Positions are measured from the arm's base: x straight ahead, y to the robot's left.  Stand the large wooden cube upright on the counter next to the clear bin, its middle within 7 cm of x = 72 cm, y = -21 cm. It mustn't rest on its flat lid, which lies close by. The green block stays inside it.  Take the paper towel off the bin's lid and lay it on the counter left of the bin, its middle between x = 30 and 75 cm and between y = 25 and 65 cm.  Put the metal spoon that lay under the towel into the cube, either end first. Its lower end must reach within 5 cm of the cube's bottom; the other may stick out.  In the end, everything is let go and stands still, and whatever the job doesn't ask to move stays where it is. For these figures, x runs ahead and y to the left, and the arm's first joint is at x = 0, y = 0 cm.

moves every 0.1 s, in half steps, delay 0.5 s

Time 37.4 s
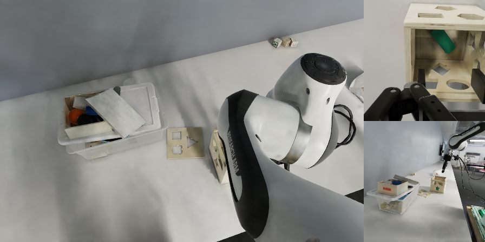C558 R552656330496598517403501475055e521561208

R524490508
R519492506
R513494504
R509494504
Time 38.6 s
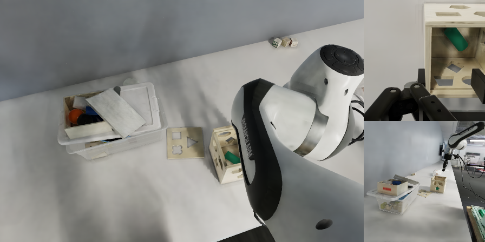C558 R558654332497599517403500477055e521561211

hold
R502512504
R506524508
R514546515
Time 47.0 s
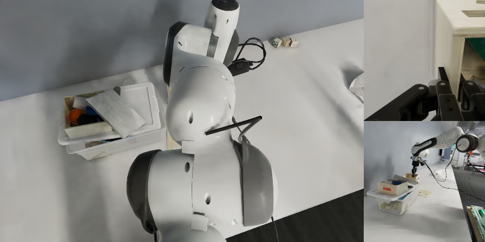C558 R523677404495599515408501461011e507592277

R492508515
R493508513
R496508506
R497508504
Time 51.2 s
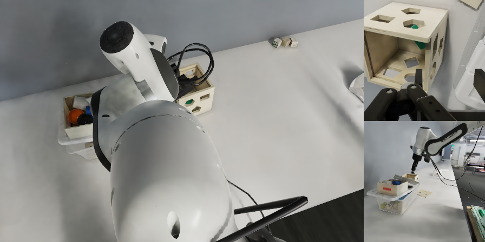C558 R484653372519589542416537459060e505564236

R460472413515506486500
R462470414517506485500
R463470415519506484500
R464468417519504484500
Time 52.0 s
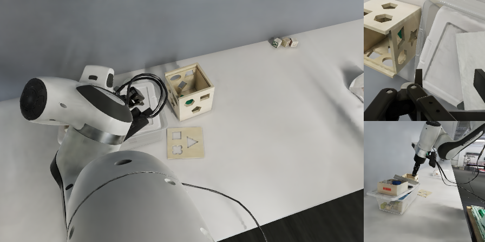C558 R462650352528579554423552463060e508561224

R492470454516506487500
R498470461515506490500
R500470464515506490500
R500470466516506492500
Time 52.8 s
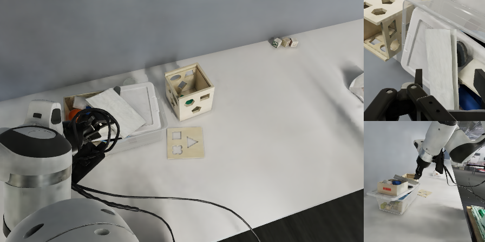C558 R446647335535570563431564467060e506561219

R511474483512506494500
R511474483512506494500
R513474486512508494500
R516476492512508496500
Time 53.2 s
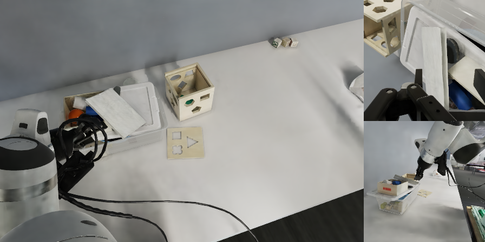C558 R442647332536567565433567468060e505561218

R518476495512508496500
R520476499510506497500
R521476501510506497500
R521478501510506497500
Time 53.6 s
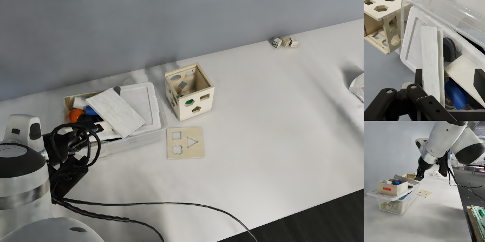C558 R441646329537566566434568469060e505561218

R521478501510506497500
R518480500508506498500
R514484497506504499500
R510488497
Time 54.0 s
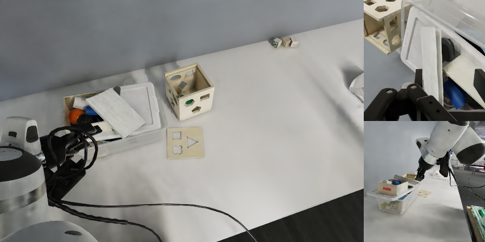C558 R440646329538565566434569470060e505561218

R507494496
R505500497
R504504498
R502504499
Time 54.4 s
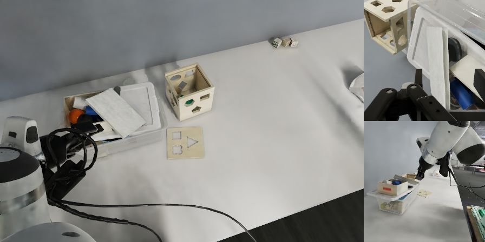C558 R442644329540562567434571474060e505561217

hold
hold
hold
hold
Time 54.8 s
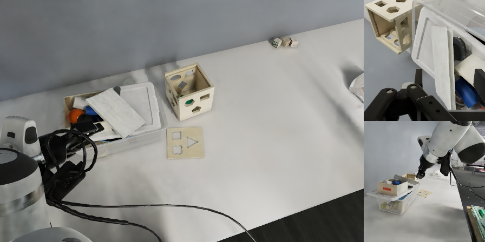C558 R443643329541561568434571475060e506561217

R502514508503498496486
R505528513507498492486
R512552523512496485489
R514572531517496480500
R518582540518496477500
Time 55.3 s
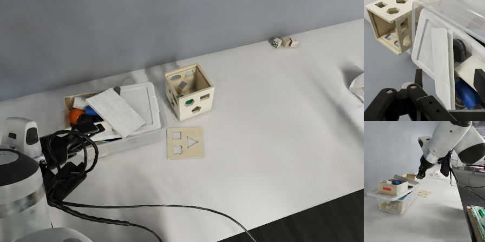C558 R443643329541562568434571475060e506561217

R519584546516496478500
R528574558511498486500
R532564567506500490500
R533550568
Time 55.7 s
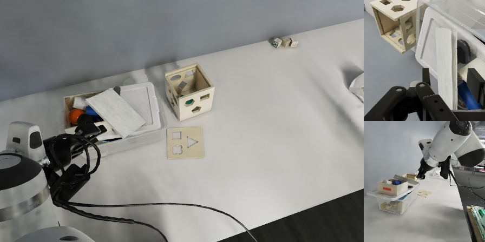C558 R446647331543555572439576478046e504561219

R529544566
R516532553
R505524540
R494516528497500504460
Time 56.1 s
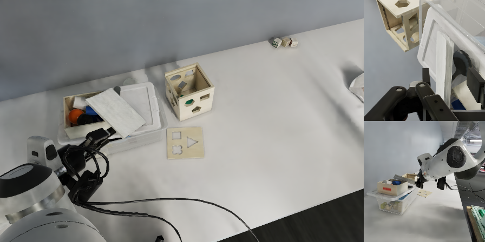C558 R450657337546544577447583483046e499562225

R489512522497500504460
R489510517497500504460
R489510517497500504468
R490512516497500504478
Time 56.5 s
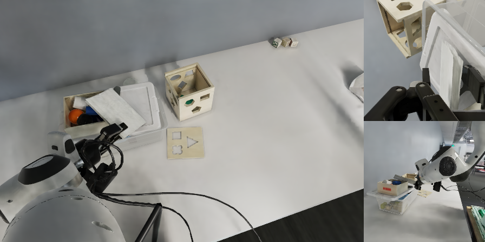C558 R455662343547543577449584484046e497563228

R490512516497500504485
R492512515498500501486
R494508510498500501486
R496506505
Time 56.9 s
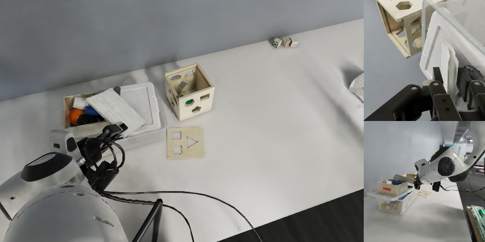C558 R455662344547543577448584484015e496563229

R496502500
R496500497
R498500496
R496482493
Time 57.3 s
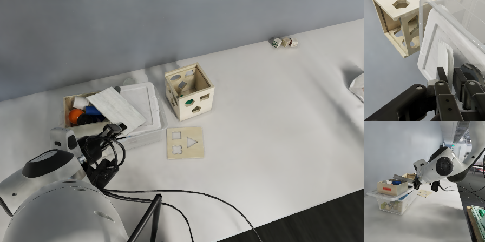C558 R454663346546545577447583483014e496564230

R495464489
R493430481
R493398474
R499374467
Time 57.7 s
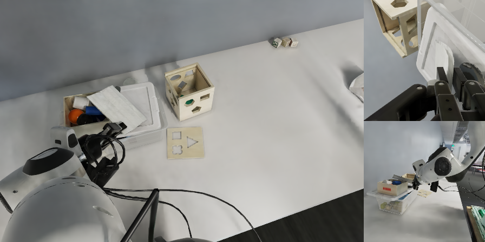C558 R454663346546545577447583483014e495564231

R503364462
R505376461
R507392461
R510430468497504495490
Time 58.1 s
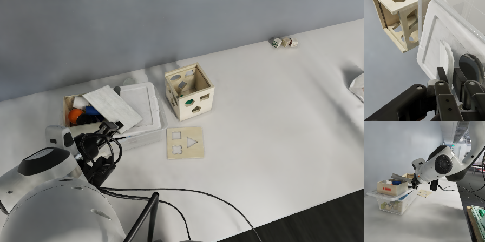C558 R451658346545545577446583483014e497563229

R514462475497504495490
R515484481497504495490
R516494483495504496490
R514494484495504496490
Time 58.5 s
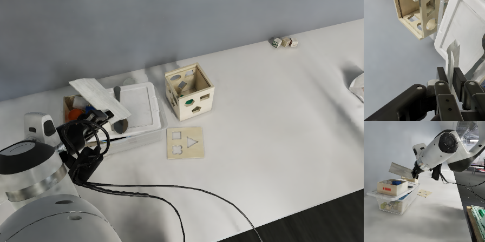C558 R449640344544545578446582483014e502561222

R514494484495504496490
R511494486
R508494489
R506496495
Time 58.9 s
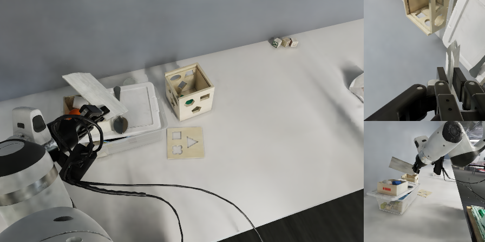C558 R448636342544544578446583484014e504561219

R506498499
R506502499
R504504500
R502504499
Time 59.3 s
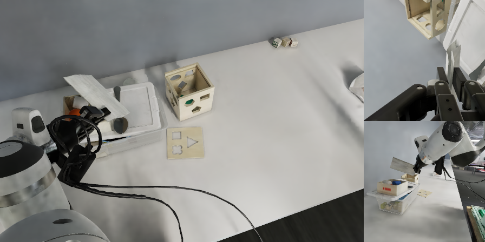C558 R449636341546544577448583483014e504561219

hold
hold
hold
hold
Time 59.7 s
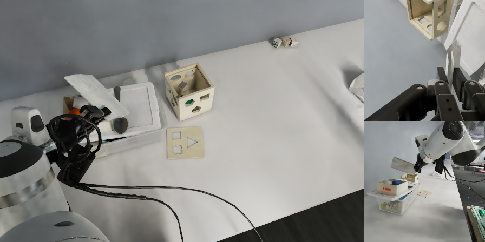C558 R450635341547545576448583483014e505561218

hold
R491504487500496500490
R481508472497490499490
R467514449494484496490
R457518434490480494490
R453518423487476493490
R452518419486474491490
R452518419486474491490
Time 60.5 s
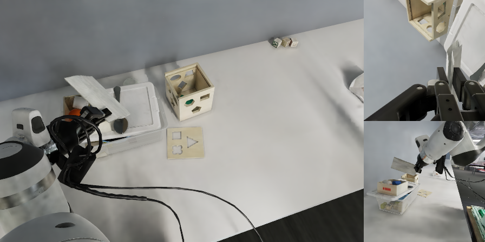C558 R450636339546545577448584482013e505561218

R453520421486474491490
R450524425486474491490
R449528427486474491490
R444534434487474493490
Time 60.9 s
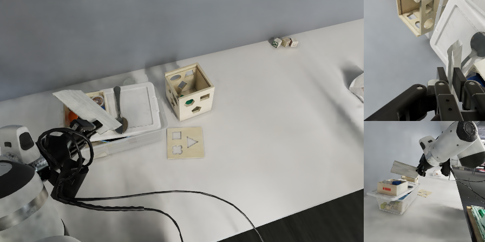C558 R443639329539548579453584472013e507560214

R440540441487474493490
R436546450487476493490
R433552458486476491490
R428560470486478491490
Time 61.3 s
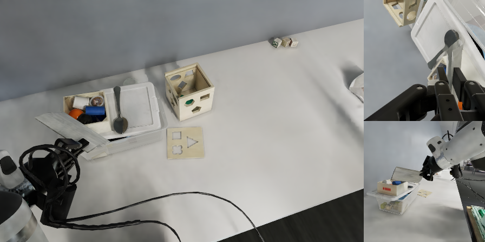C558 R436642318531552580461584461013e510560211

R424568479486480491490
R420574489487482493490
R416574498487482493490
R410574508490482494490
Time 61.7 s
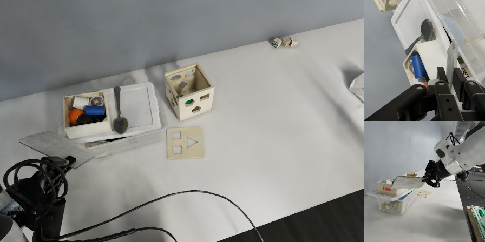C558 R427648309523555580469582452013e510560210

R408572514492482493490
R406572515492482493490
R404574515492482493490
R404574514493482495490
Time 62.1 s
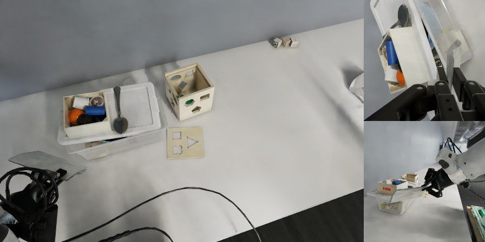C558 R419657304517560578477580444013e505561214

R404576514493482495490
R411580506493482495490
R416582498493484495490
R426584484495488496490
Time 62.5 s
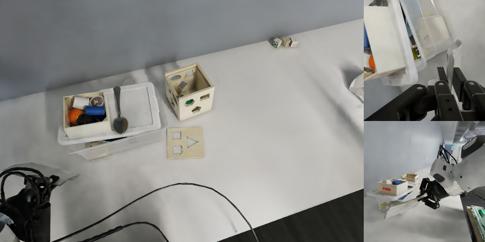C558 R410667304513563576484577439013e496562220

R437582474496490497490
R449562479498494501490
R461556477
R468546478
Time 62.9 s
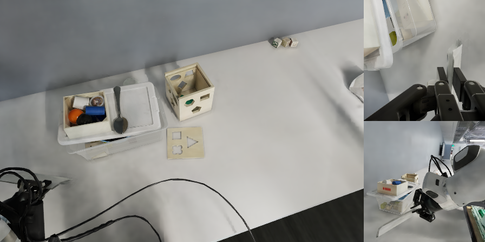C558 R401677304509566574491575434013e487565226

R473544478
R474538480
R478534484
R480528488
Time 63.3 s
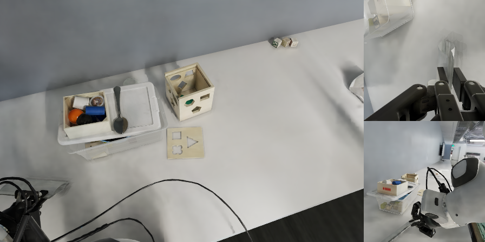C558 R396687299508568573496573432013e481568230

R482524491
R485522492
R485522492
R485522492
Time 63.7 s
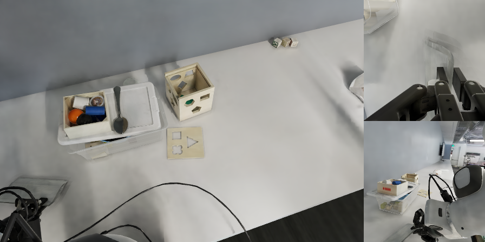C558 R394692295507568573496573432013e478569231

R486520494
R485514497
R487510500
R486506503505502502490
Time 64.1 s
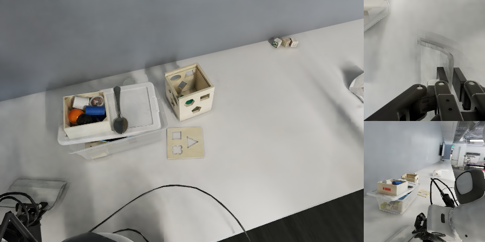C558 R394695293506569572496573431013e476570231

R487506505505502502490
R487506505
R487508505
R488506504
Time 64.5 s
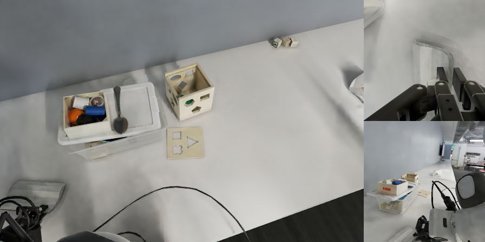C558 R393696292506569572496573431013e475571231

R493504504
R497502504
hold
R504498503
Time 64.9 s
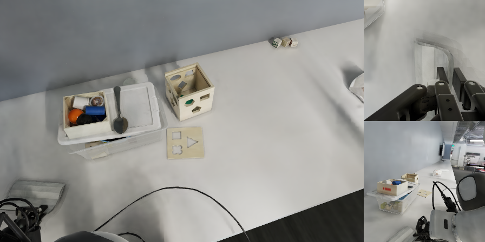C558 R393697292506567574495574433013e474571232

R503498501
hold
hold
hold
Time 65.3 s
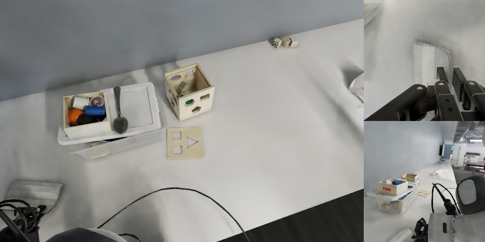C558 R391697292507567574495574433013e473572232

hold
hold
hold
R502498499500500500521
